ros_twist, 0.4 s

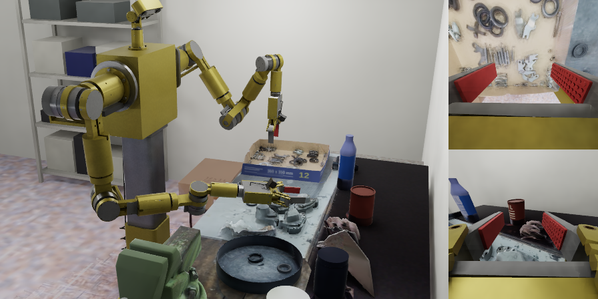R 636 -72 125, 89 44 -12, 44 -90 -5, 62. L 405 439 132, -1 0 -100, 2 -100 0, 83. Camera 947 -1674 879, -32 88 -34, 94 34 0

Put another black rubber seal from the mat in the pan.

right_twist: {linear: {x: -0.386, y: 0.511, z: -0.045}, angular: {x: -0.11, y: -0.03, z: 1.46}}
right_gripper: {position: 0.064}
left_twist: {linear: {x: 0.000, y: 0.000, z: 0.000}, angular: {x: 0.00, y: 0.00, z: 0.00}}
left_gripper: {position: 0.083}
